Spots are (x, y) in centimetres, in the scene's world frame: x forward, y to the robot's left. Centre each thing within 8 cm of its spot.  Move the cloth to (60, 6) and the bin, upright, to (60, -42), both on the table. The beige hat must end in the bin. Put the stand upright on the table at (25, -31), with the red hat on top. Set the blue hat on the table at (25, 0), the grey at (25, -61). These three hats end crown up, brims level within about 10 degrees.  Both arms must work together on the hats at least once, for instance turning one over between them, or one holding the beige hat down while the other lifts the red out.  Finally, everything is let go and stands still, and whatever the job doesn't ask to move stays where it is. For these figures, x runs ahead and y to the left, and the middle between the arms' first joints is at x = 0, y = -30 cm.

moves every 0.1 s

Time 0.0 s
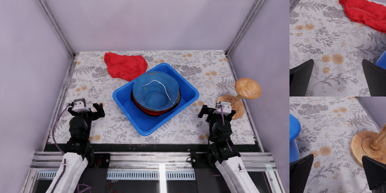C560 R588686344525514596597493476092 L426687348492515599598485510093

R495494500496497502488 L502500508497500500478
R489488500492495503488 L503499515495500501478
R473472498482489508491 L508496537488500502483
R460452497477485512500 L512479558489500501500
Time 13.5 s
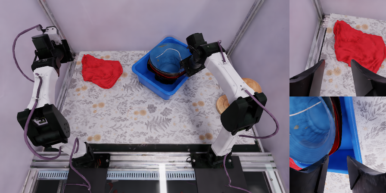C560 R552663386506588548544541420035 L396646400485543589598499518050

R486468531504513540500 L500514501
R472482522504503529500 L501510502
R464481513507497520500 L501505502
R466476511509494515500 L501503502
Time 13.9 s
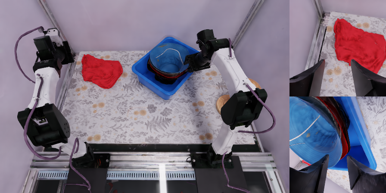C560 R554664390495590543525543413035 L396648400484544588598500518050

R470472511511494513500 L500504501
R471472511511494512500 L499504501
R472472511511494511500 L499504501
R473472511511494511500 L499504500
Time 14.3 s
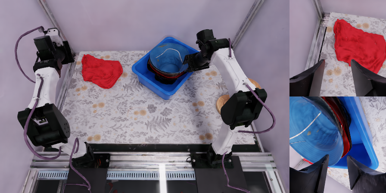C560 R552664391492590544524544414035 L396648400484544589598500518050

R475473510511494510500 L500504500
R482475509510496508500 L500503500
R489478507508497506500 L500502500
R495481504506499504500 L500502500
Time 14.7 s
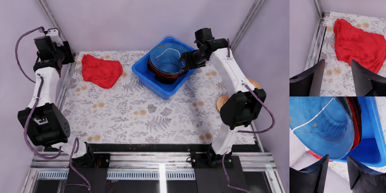C560 R547660393484586548524551417035 L396649400484544588598500518050

R498485501504499502500
R501491499
R502495498
R503498498
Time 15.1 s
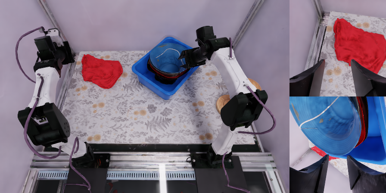C560 R546657394482584551524554419035 L396649400484544588598500518050

R502501498
R502503499
R502503498
R502503498
R502503498
R502503499
R502503498
R502503498
R502502499
R501502499
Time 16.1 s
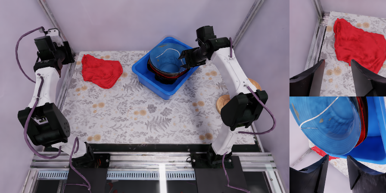C560 R546657393483584551524554419035 L396649400484544588598500518050

R501502499
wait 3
R498505499
R496509497
R492521494500498500500
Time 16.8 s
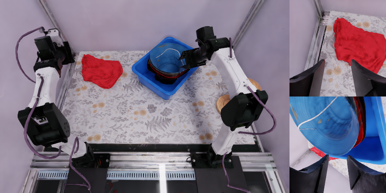C560 R547658392483585550524553418035 L396649400485545588598499518050

R487531491500496500500
R486536496502496500500
R488535502503497501500
R491525511505499501500
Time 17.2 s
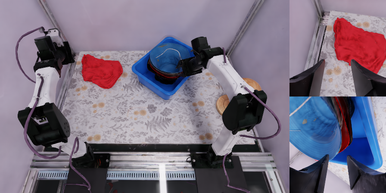C560 R544670388483587546527549417035 L396649400485545588598499518050

R493515516505499501500
R492505519506499502500
R492505518504499501500
R492507515
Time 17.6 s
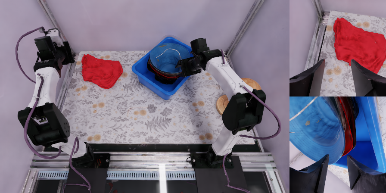C560 R544670391482585550527553419035 L396649400485545588598499518050

R492508514
R493508512
R494508511
R495508510
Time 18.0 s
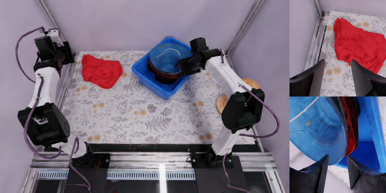C560 R543671391482585550527553419035 L396649400485545588598499518050

R495508510
R495508510
R495507508
R496504505
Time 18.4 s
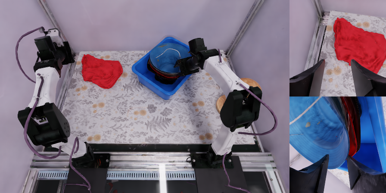C560 R542673393482585549527552419035 L396649400485545588598499518050

R498500503
R499498502
R500498501
hold
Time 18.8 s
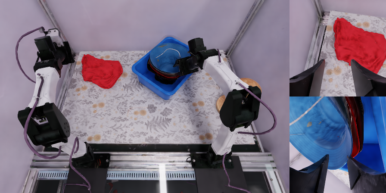C560 R542672394482584550527554420035 L396649400485545588598499518050

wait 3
R500502499
R500502500
R500503502
R499504504
R498504506
R498504507
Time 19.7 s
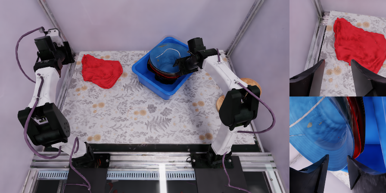C560 R541673395482585550527553420035 L396649400485545588598499518050

R498502507
R498501507
R497501507
R497501506
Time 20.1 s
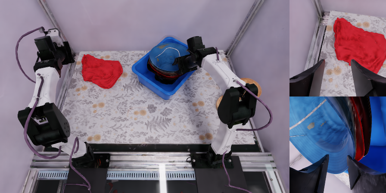C560 R541673398482584551527554420035 L396649400485545588598499518050

R497505505
R498508505
R498510505
R498511506
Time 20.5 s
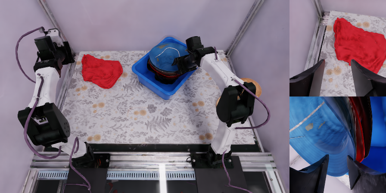C560 R540675398482585549528552419035 L396649400485545588598499518050

R499511505501501501491
R499512503501501501491
R500512500502501501482
R501513498501501501488
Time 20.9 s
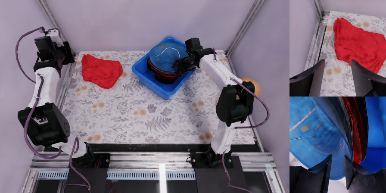C560 R540678397482586547528550418020 L396649400485545588598499518050

R502510496503501501483
R502504497505501501490
R502504497504501501487
R502502500504501501495
